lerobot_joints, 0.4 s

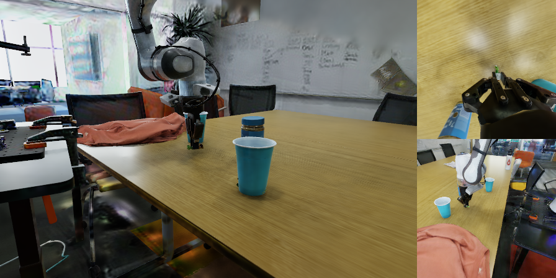R joints 2 50 2 -111 -8 162 20, 590 53 29, 2 0 -100, 18 98 0, 19. Camera 158 -759 267, 50 83 -23, 86 -51 0
{"j1.pos": 1.7, "j2.pos": 49.8, "j3.pos": 2.4, "j4.pos": -110.5, "j5.pos": -7.9, "j6.pos": 162.4, "j7.pos": 20.0, "grip.pos": 22}

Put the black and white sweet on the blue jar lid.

{"j1.pos": -4.9, "j2.pos": 39.3, "j3.pos": 4.8, "j4.pos": -107.6, "j5.pos": -6.3, "j6.pos": 147.6, "j7.pos": 13.4, "grip.pos": 0}
